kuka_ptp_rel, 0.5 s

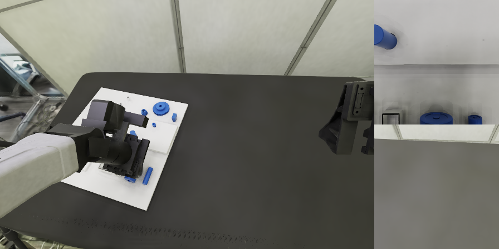R joints 1 71 72 -41 0 0, 338 -246 237, 76 1 -65, 2 -100 0, 74. L joints -7 101 63 -32 3 7, 338 204 32, 33 -9 -94, -26 -97 0, 49. Camera 161 7 526, 57 8 -82, 4 -100 -6

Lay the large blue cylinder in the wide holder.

L: PTP_REL {A1 -0.01, A2 0.21, A3 0.39, A4 -0.52, A5 0.23, A6 0.07}
L: GRIP(0.0)
